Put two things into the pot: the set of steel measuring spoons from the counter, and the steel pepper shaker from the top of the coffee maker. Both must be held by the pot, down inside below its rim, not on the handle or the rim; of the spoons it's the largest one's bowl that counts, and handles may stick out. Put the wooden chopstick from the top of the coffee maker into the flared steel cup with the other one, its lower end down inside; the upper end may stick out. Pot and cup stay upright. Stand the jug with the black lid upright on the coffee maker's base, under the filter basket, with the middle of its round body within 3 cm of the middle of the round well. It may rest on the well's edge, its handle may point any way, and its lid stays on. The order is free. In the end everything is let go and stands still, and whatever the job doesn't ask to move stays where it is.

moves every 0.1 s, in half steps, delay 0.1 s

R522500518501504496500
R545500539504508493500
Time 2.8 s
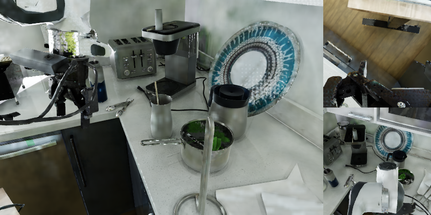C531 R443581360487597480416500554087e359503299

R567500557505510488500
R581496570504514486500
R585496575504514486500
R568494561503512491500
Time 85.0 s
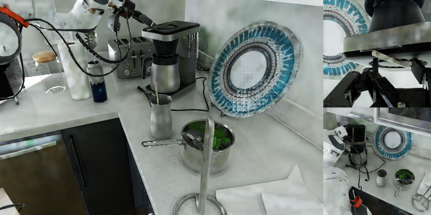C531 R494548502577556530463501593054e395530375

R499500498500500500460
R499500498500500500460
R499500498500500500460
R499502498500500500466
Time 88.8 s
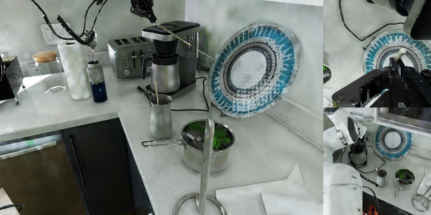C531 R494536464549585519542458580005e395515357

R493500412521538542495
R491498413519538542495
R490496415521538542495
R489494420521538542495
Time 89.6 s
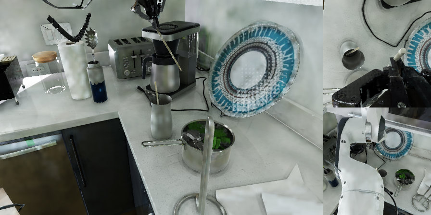C531 R496537439522595524581469550005e397510346

R486482431524538539495
R485482436523536537495
R484484453517528528495
R482484461516524525495
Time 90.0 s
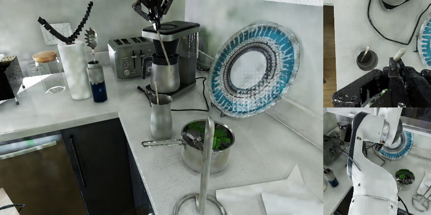C531 R497536429511594531592479532005e397508340

R483484470513522523495
R483484472513520523495
R486484473513518521495
R486484479511514516495
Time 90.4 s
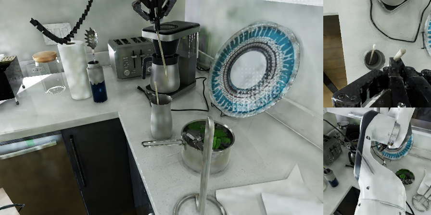C531 R497536424506593536597486521005e397507337

R487484483509514516495
R485484484508514514495
R487484483509514516495
R488484481511512516495
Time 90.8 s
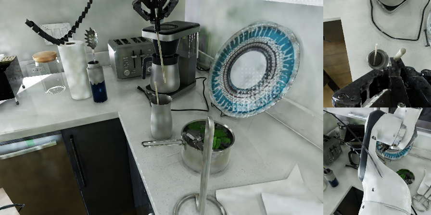C531 R497535421504592538598490515005e396507335

R487484485508510512495
R486484489505506511495
R484484496505504509495
R485484500504504507495
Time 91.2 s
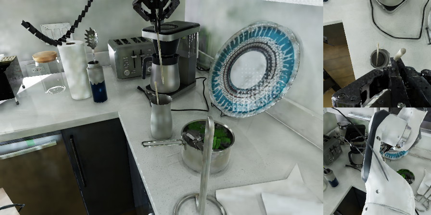C531 R497535419502591540599493512005e396506334

R488484501504504507495
R489484499504504505495
R491486498504502505495
R496488499
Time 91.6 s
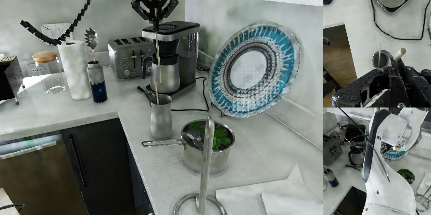C531 R496534419501591542599495510005e396506334

R498492501
R501496504
R504498505
R504500505
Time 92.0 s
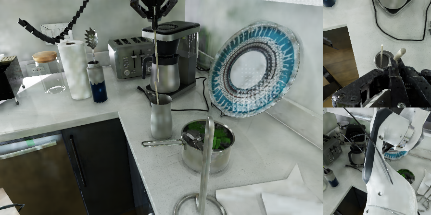C531 R495533418499590543599496510005e395506333

R504500505
R505500503
R505502503
R507502502
R505504503
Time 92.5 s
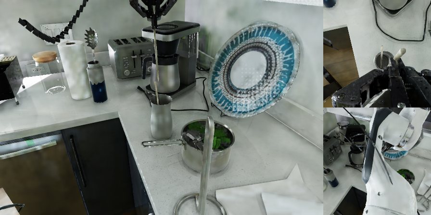C531 R495533419499590543599496510005e396506333

R504502501
hold
hold
hold
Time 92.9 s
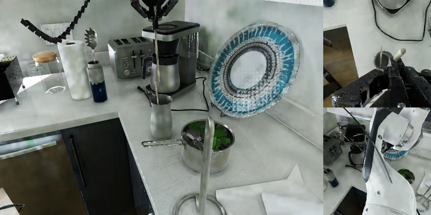C531 R495533419500591542599496510005e396506334

hold
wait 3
R493516519505500503495
R489530539510500505495
R489558541512500505495
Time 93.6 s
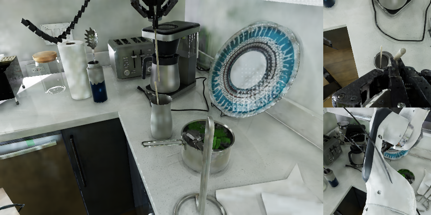C531 R495533420499590543599496510005e396506334

R496580535511502503495
R499592517509502502495
R497594505508500500495
R494594495507498496495
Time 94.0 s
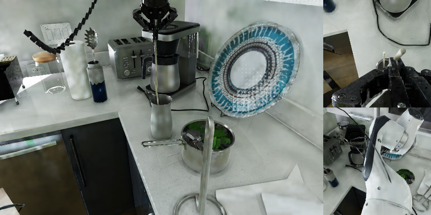C531 R495544424496589545600500509005e396506335

R491594490507496496495
R486594487507496496495
R482594489507496496495
R481570491507496494495
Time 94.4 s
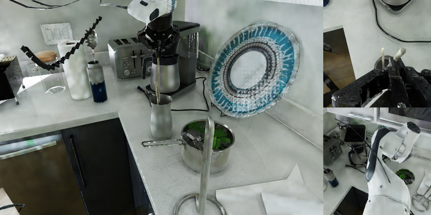C531 R497558423496589545600500508005e396506334

R480570489507496494495
R480574489507496494495
R481560491507496494495
R483562491507496494495
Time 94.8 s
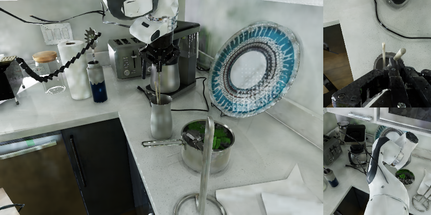C531 R497570422496589545600500508005e395506334

R483558492507496494495
R483556492507496494495
R483546492505496494495
R486540494505496494495
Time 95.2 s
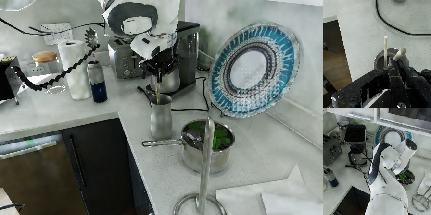C531 R497578421496589546600501508005e395506334

R488534495505496494495
R489530497504496493495
R491528497504498493495
R491526498504498493495
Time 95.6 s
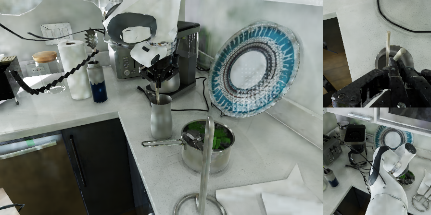C531 R496583421495589546600501508005e395506334

R491526498505496494495
R491526498505496494495
R493524498504496493495
R495520497502498493495
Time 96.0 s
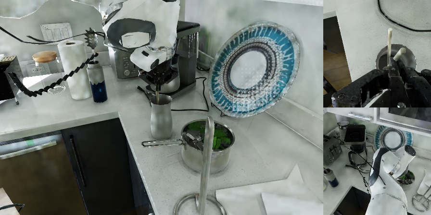C531 R496585420495588547600501508005e395506334

R496514499502498493495
R494512500502496493525
R494510502502496493525
R494510502502496493524
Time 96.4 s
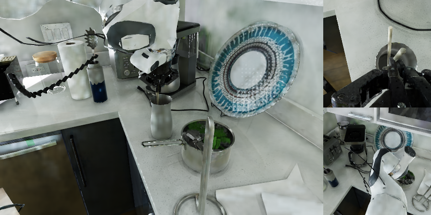C531 R496586420496588547600500509010e395506334

R494508500503498495515
R493504496503498497507
R494498493
R494492493
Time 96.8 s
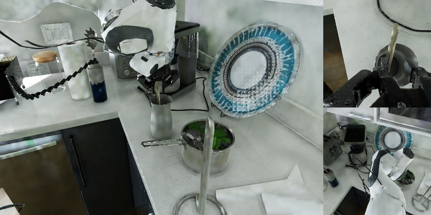C531 R496588421497588547599498510030e395506334

R496490495
R498494499
hold
hold
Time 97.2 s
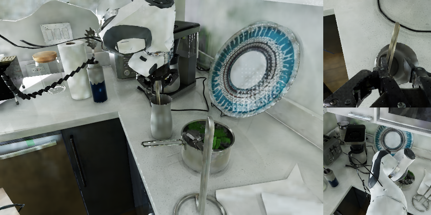C531 R495587420497588548599497510030e394505333

R501504502
hold
hold
hold
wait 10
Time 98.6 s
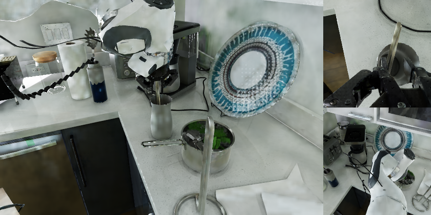C531 R495588420497588548599498510030e394505333

hold
R502498501
R502498501
R502498501
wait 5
R501472489
R501444481
R496404464
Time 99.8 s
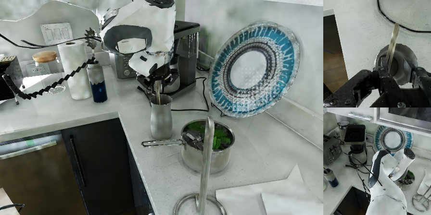C531 R496586420498588548599497510030e394505332

R484374446
R463360432
R444356423
R437380427495502504500
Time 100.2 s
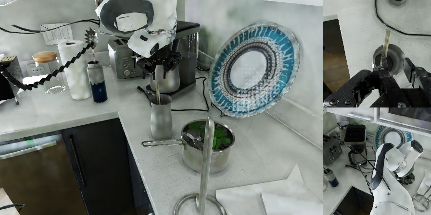C531 R497570416498587550599496511030e391504328

R435402434495502504500
R450444452495502504500
R465478467493502504500
R479502477493502504500
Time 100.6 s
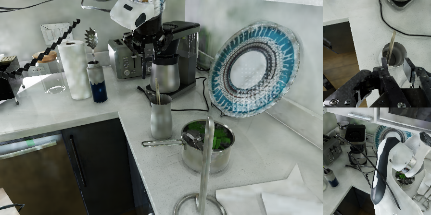C531 R490554409498586550599496511030e385502320

R484512482493504504500
R484512482493504504500
R485512484493502504500
R485510486495502504500
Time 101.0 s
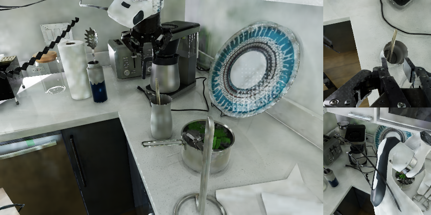C531 R490554408498587549599497510030e384502320

R487504491
R489500493
R491496497
R493496498
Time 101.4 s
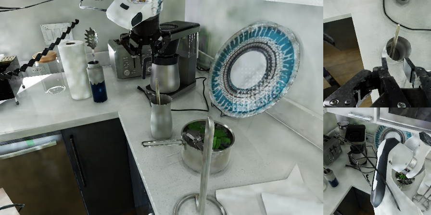C531 R489555406497588547600498509030e384501319

R496496501
hold
hold
R501502504
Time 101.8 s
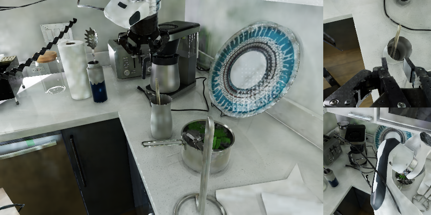C531 R488554406497588548600498509030e383501318

hold
hold
hold
hold
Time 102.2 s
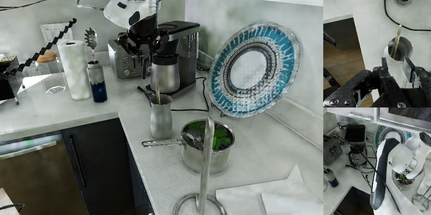C531 R487554406497588548600498510030e383501319

hold
hold
hold
hold
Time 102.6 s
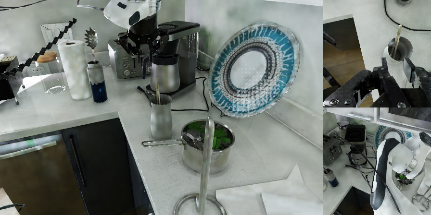C531 R487554406497588548600498510030e383501319

hold
hold
hold
hold
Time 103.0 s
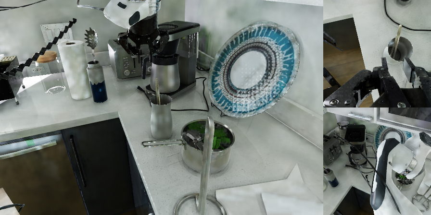C531 R487554406497588548600498510030e383501319

hold
hold
hold
hold
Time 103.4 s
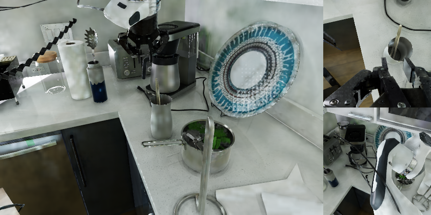C531 R487554406497588548600498510030e383501319

done
